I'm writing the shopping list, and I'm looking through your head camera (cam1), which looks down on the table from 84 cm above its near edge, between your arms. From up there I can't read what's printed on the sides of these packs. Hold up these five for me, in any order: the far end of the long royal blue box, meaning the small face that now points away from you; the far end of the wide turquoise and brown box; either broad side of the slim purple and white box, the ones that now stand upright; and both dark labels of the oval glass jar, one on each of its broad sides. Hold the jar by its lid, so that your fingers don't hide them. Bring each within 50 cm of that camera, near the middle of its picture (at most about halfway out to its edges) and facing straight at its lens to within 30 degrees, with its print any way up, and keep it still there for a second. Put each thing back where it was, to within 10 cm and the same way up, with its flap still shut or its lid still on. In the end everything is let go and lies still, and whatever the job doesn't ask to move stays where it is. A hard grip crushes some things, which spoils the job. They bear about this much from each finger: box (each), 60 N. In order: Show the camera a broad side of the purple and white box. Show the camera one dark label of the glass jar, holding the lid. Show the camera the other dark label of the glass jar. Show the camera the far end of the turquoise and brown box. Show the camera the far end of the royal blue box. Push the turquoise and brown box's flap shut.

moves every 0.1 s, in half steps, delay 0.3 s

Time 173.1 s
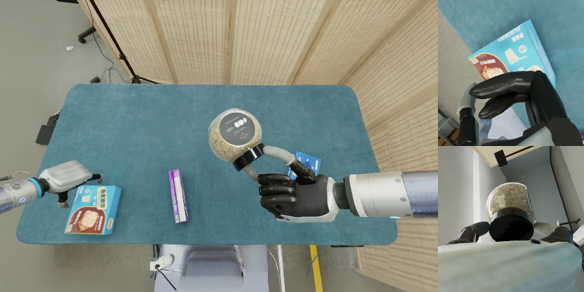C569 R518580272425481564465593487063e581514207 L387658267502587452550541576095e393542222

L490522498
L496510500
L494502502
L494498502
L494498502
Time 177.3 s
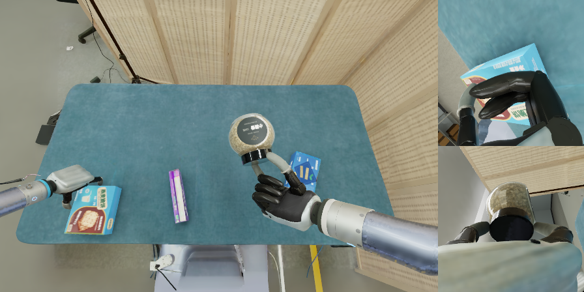C569 R525596275454486588476597503063e580511202 L381672267501586449547544576097e391555225

R533602486457546501490 L498502440
R526592480457546507490 L498500440
R523586473459546511490 L500500444
R513576464461548516490 L501502456
R510570461462550518490 L500502470
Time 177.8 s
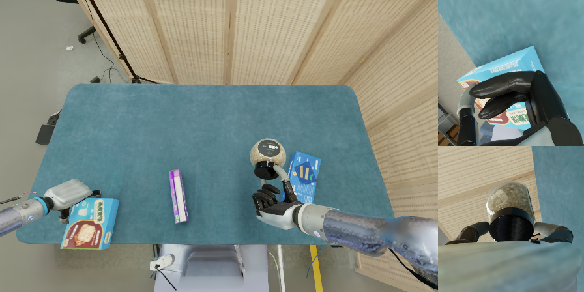C569 R536623274495523597472593477063e572515216 L381673254501586449547544576098e387553219

R501560462466552521490 L501492491
R496552465469552524490 L502486504
R492544471472556527490 L502460510
R490538476473562529490 L502436510500498500500
R487530490476560532490 L498428494497486493500
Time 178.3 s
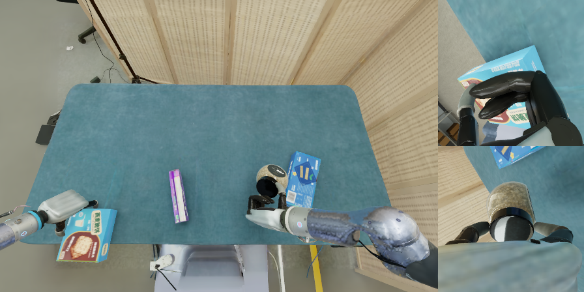C569 R538640266529555578445576467063e571524225 L380673247502586449547544576098e385550214

R487524501479558533490 L498434475492474486500
R489518524485558532490 L491450443481452475500
R485514537489558535490e566566487 L491462428475436467500
R489510557493558535490e567576483 L483474418473432466500
R491508571498558536490 L485478417474430465500
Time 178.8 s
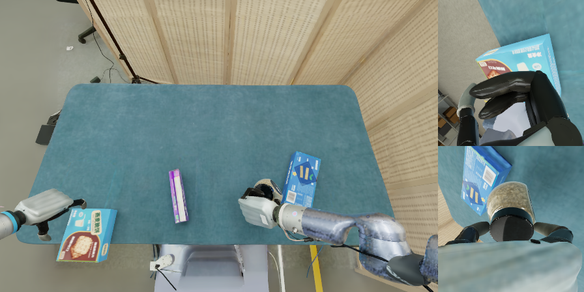C569 R536648264543578545415552491063e582535227 L381658244519582446537545581098e387540213

R491506586501558534490 L486480415472428464500
R490506593504558535490 L488478410470424460500
R490500604509556531490 L486480410471428462500
R493500607512552528490 L489482411472430464500
R492506595511542521490 L492484419474432463500
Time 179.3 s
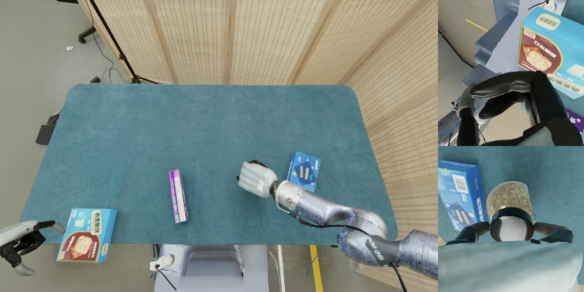C569 R534650282535591524410526535063e592551227 L379651224576553462499560580098e385541208

R494512578511534517490 L491486421474430463500
R492524547508520509490 L498510440473428462500
R494530526504510505490 L505530456471424462500
R495534509 L516554480473428462500
R497532503 L517568495474430463500
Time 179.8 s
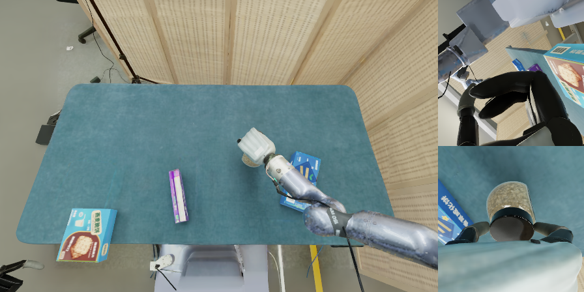C569 R534652305525595520427505568063e585563234 L377646204597518514477582553098e378552198

R497524499 L525578507475430463500
R498514501 L524580505473426462500
R500506500502500499519 L521580509477438466500
R500504500502500499519 L519578514482452473500
R498502501503500501533 L513570525489470485500
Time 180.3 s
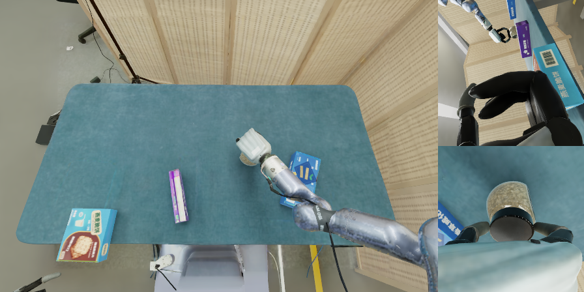C569 R533659307524595520429504570063e582571235 L380661203569499572485598515098e376571190

R497502499500500500524 L510562528497486493500
R499502498494502507515 L502538525
R503500501490504513506 L503520518
R512498508480510526509 L501508508
R513500510472516536508 L502504506
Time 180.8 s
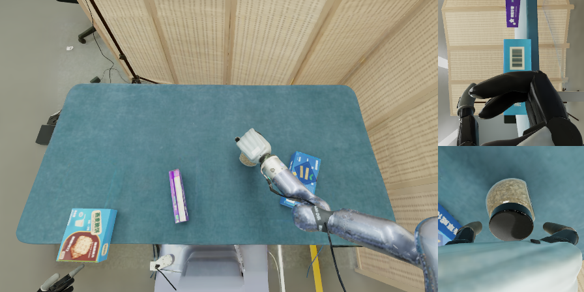C569 R533660307523595520429503571089e583572234 L383678208542500591500600501098e380585186

R517500510478512525507 L502502504
R512502503487506514505 L500500504
R504502500494502507500
R502504499
R497504497
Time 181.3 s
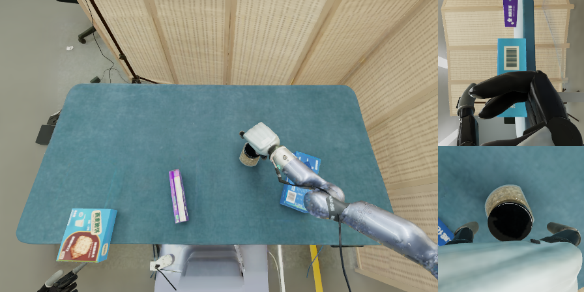C569 R535659309501600501437500577097e587573231 L383679209542499591500600501098e380588186

R499504498
R499504498
R499504498e495496504
Re495494504
hold
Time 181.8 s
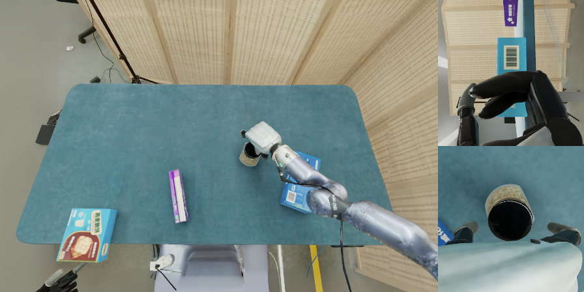C569 R535659309500600500437500578097e588574230 L383679210542499591500600501098e380588186

hold
hold
hold
hold
hold
hold
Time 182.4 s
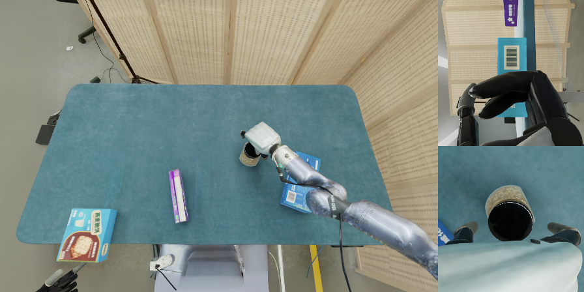C569 R535660309500600500437500578097e588573231 L383679210542499591500600501098e380588186

R497504497500502500492
R496508495500504500492
R492512492498504501487
R490514491498504501491
R492510492499502503478
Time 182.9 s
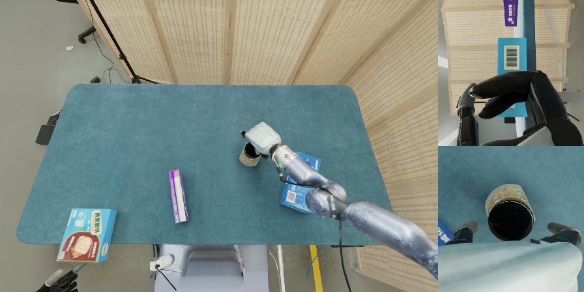C569 R535660309500600500438500578096e587573231 L383679210542499591500600501098e380588186

R494506496499502503483
R499506498500500500480
R497506499500500500487
R497506497498500501478
R498508494498500501478
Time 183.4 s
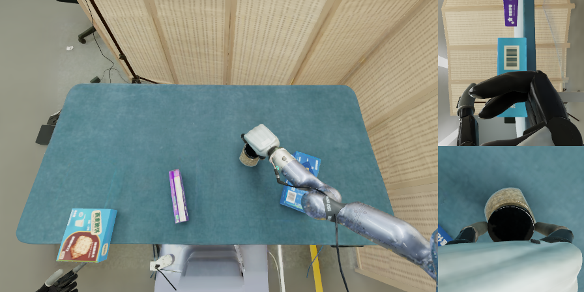C569 R534662308500600500439500579065e586574232 L383679210542499591500600501098e380588186

R498498494498500501475
R498488494498500501475
R498466496498500501468
R499444503503500501468
R485418500514500512463
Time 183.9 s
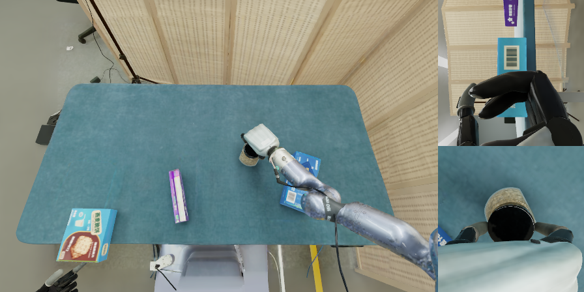C569 R534661308500600500439500579064e587573231 L383679210542499591500600501098e380588186

R474404494521500524463
R460392487533500538462
R455386482544500547490
R450376469551498554490
R451366462555498557490
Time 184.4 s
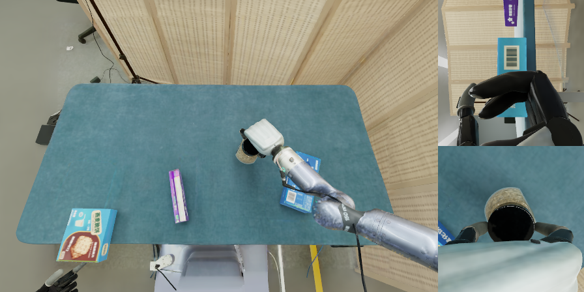C569 R530644306488599509440485578064e592568228 L383679210542499591500600501098e380588186

R459360454555498559490
R464358446555498559490
R475364441553500558490
R482370436550500557490
R489374429552498556490e447570498
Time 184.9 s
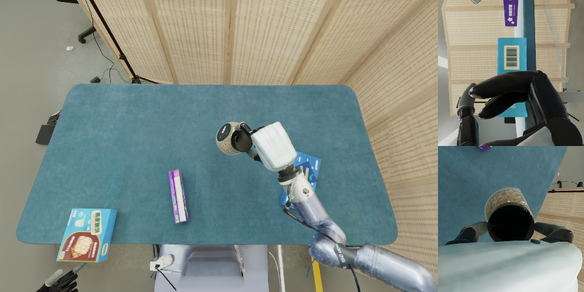C569 R518614296446570547459429558064e597585216 L383679210542499591500600501098e380588186

R494372420554498560490e433566507
R499386420549498555490
R502400423545498550490
R504430444533498538490
R503452460522498527490
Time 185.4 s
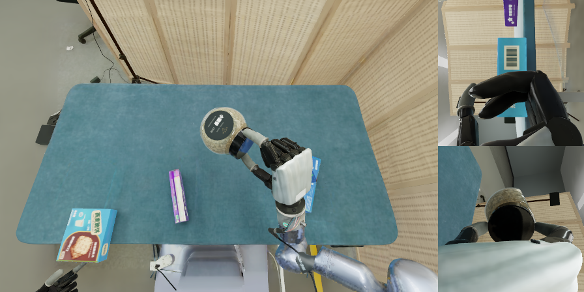C569 R515583279424511565502402518064e586603214 L383679210542499591500600501098e380588186

R503478481510500513490
R502490490504500505490
R504496498
R504496498
R504496498
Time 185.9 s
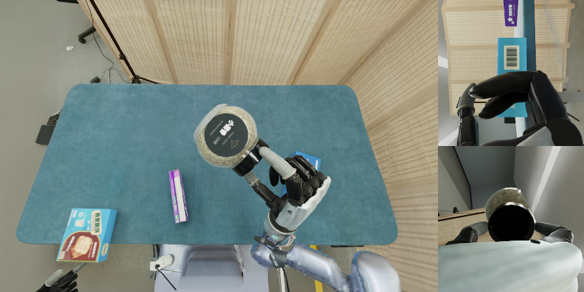C569 R515570269425479563525403498064e576610216 L383679210542499591500600501098e380588186

R504496498
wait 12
R498512510493500494490 L504500505
R498522520488500488490 L508500509
R497556549472500470490 L511500521500498500492
R497582569460502456490 L513500531498498501492
R500604578452504449490 L516500537500500500486
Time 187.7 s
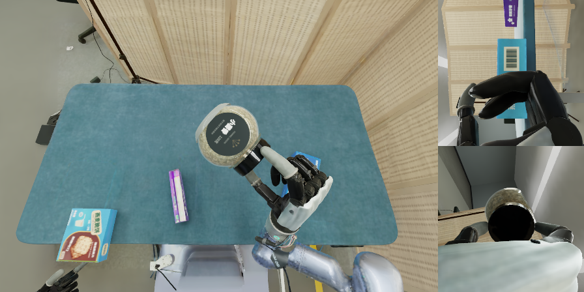C569 R515571270425482563523403499064e578608216 L384679210542499591500600501098e380587187

R501610575450502448490 L514498538500500500490
R511618571449502446490 L510500524501500502493
R515620567449500446490 L505498517
R525628563448502444490 L501500508500500500478
R529632559447502442490 L499500507500500500479
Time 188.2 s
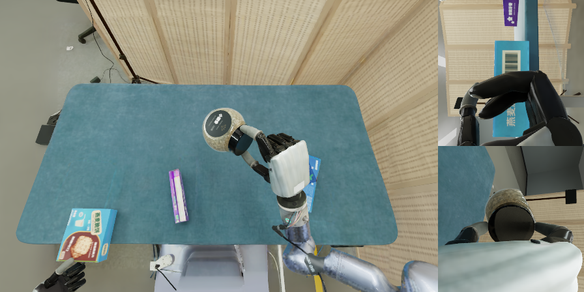C569 R515593287429535561485407535064e592597214 L388680217542499591501600501085e380584194

R535628548446502445490 L500500504500500500481
R541622541448502448490 L502500504500500500490
R547620534448500448490 L501500502500500500483
R554620531449502446490e450420562 L502500504500500500488
R544600523460502456490 L502500504500500500477
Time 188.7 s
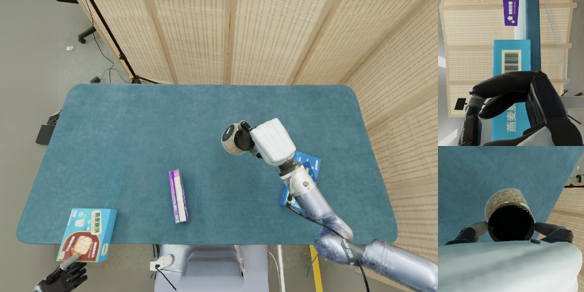C569 R523624301462586534449450570064e598577220 L388679219542499591500600501052e380584196

R530582514470500469490 L502500504500500500477
R516564506483500485490 L500492506500500500476
R506554500491500495490 L500484511
R498548496 L500462520
R499544498 L500446526
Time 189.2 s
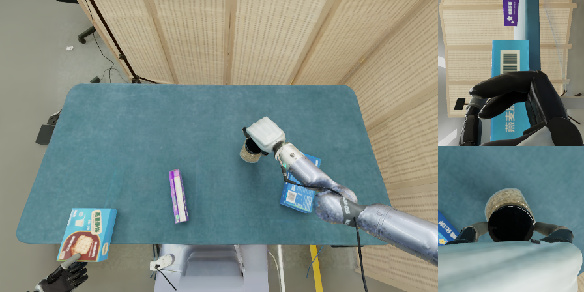C569 R534649308497600502440497580064e589564231 L389680219542500591500600500049e380583197

R497532499 L510434535507500501490
R500520500 L522430536513500501490
R500510500500500500520 L554422546528498499490
R500506500500500500520 L578414556541498500490
R500502500500502500534 L595414560548496495490
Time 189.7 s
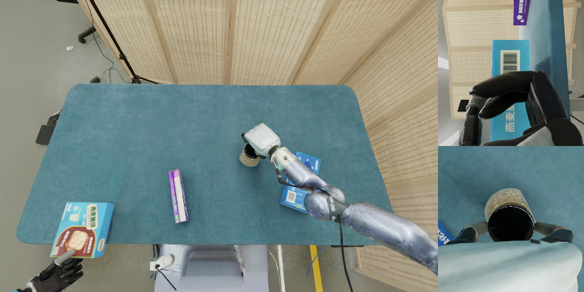C569 R534659307498600499439500579064e587571232 L391669224543497590500600503049e379573201

R502502499500502500522 L594416558550496496490
R501496497497500499514 L600414557552496495490
R503488497497500499506 L606408561556496494490
R505468496500500500508 L606410560554496494490
R509456492502500499507 L600414557552496493490
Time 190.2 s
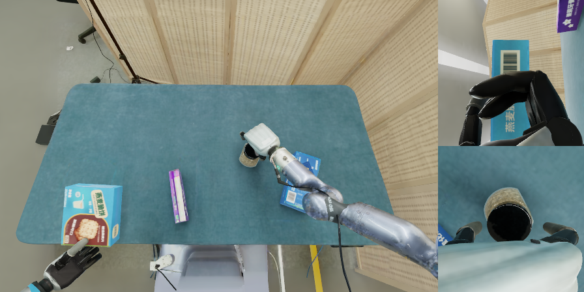C569 R534659308498600500440499580089e587572231 L412649237545464582499592540049e378566200

R531450480507500497508 L595416555552498493490
R548456465510498498506 L597414555552498493490
R569472451514498496500 L602410557554498494490
R573476447517498495500e554484442 L607406559556500494490
R574480443518498497500e550486440 L605408558553500493490
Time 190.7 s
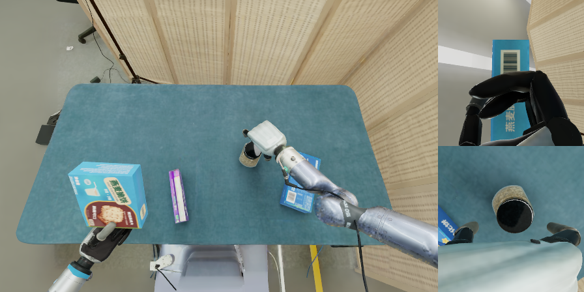C569 R537650304499600503438497579097e591564229 L438628251544431557500563577049e379578197

R574480443518498497500 L601414555552500495490
R577488446517498495500 L603412554555500496490
R577492450517498495500 L608408556557500496490
R579510460513498495500 L606410555555500496490
R581526470511498495500 L604414550553502497490
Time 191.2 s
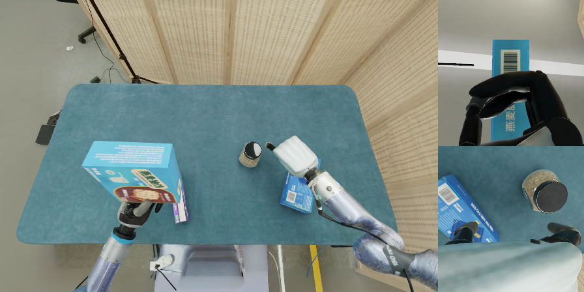C569 R554643291501598519436486576097e604561214 L465607265543412518501521598049e391596206

R581538481511498495500 L596418548551502498490
R578546484510498498500 L595420545549502497490
R576550485510498498500 L567442530534500499490
R574552484509498496500 L544464516522500500490
R553548486507498497500 L517484508510500498490
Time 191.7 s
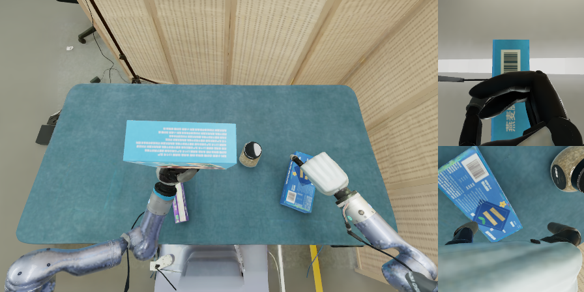C569 R574647284503595531434479572097e609566204 L491587278542412477502475597049e414605223

R534544492 L505490502
R511534495 L499496498e504490509
R501524497 L497496499e505490511
R497512499 L499496498
R502506499 L500496500
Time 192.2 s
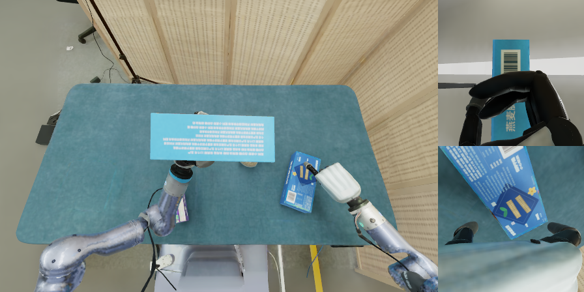C569 R588658282505593537433476570097e608579202 L499581282541416465502463593049e426604229

hold
hold
hold
hold
hold
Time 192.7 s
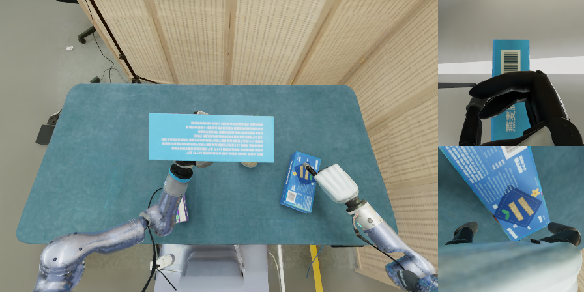C569 R588660282505593537433476570097e607582202 L499580282541416465502462593049e427603230

hold
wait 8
R498506501 L486508493494500500490
R498514501 L475518487489500500490
R497528499 L444544471472500501490
R497538499 L421564457460498502490
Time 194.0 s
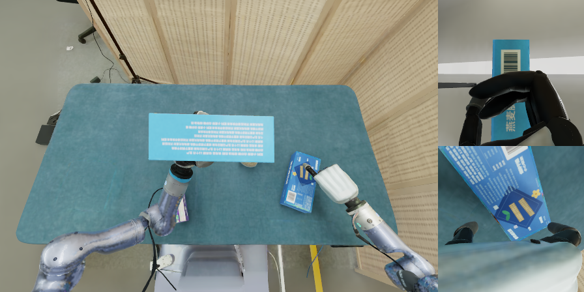C569 R588660282505593536433476570097e607583202 L498580281541416465502463593049e425603229

R490540498500496500500 L401576451450498500490
R488536498 L398578448448500500490
R476524499500490500500 L399578445448500500490
R469514498497484499500 L399578445448498500490
R462506499497482499500 L400578444448498500490
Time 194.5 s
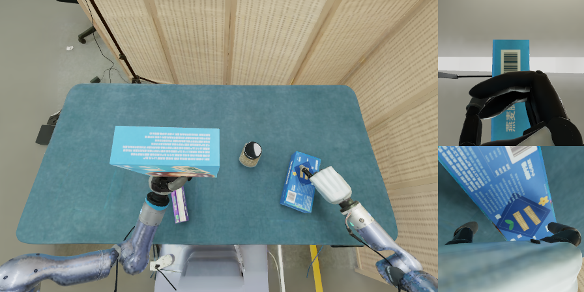C569 R588668282505593537432476570097e603590203 L481594272542409492502492600049e406602219

R462504499499482498500 L402576442451500501490
R462506499496480495500 L398578439449500502490
R462506497493478494500 L394582439447500503490
R474510496491478489500 L396582440447500503490
R485512495490480482500 L402578442450500504490
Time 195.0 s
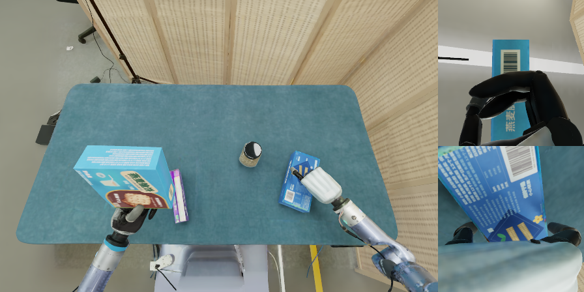C569 R581671282502593536424478561098e600594206 L455614259541415533502537593049e386591203

R491514495488484481500 L404576443450502504490
R493514494488486481500 L404576443451502503490
R496510495492490486500 L404576443452502505490
R497506497493494490500 L406576442452502505490
R497504499496498495492 L402578442450504504490
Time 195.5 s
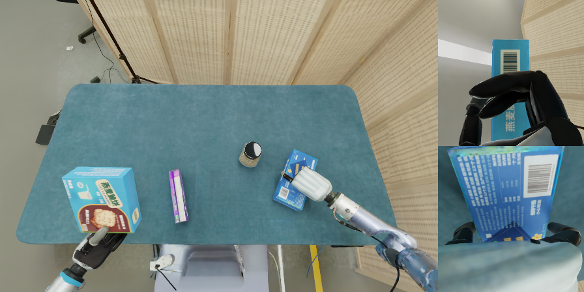C569 R576673281508595529413493549098e599589212 L429634245540440569502576565049e378574198

R497504499499498498492 L396582440448504505490
R499504498500500500484 L400580443450506506490
R499506498500500500487 L408576446454506504490
R499506498500500500476 L434570456466506501490
R499508498498500501476 L454564463475504502490
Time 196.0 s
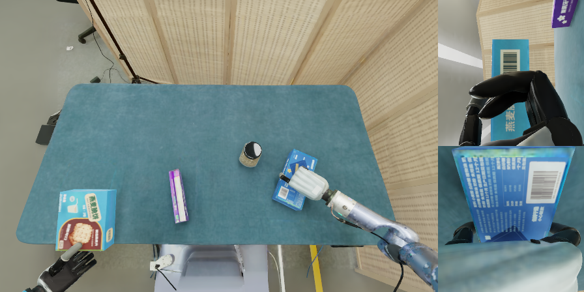C569 R576674281513596526411499546096e599585215 L402655231539477589501597525049e378567201

R498498496497500499474 L479556472487502501490
R498488496 L493552479494504502490
R501464497 L500548485
R503442503 L500544489
R497422523513500499490 L501532491
